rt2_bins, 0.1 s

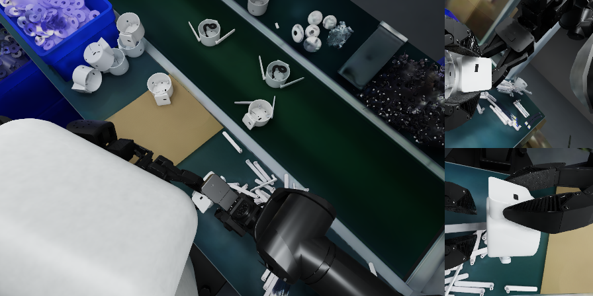R 211 -59 164, -1 34 -94, 100 3 0, 31. L 178 -12 221, 21 -96 -17, -68 -2 -73, 51. Camera 181 -77 896, 20 17 -96, 66 -75 0

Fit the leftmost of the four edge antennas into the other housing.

0 128 114 132 129 128 128 169 134 134 127 140 131 130 163
